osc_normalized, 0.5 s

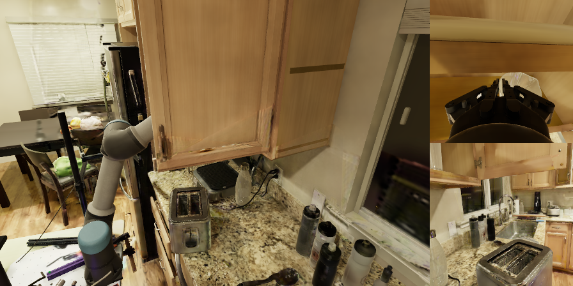R 766 69 701, 88 -10 -47, -8 -100 5, 8. Camera 127 -846 919, 39 82 -42, 90 -43 0

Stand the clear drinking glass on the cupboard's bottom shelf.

[-0.002, -0.001, -0.026, 0.000, 0.000, 0.000, 1.00]
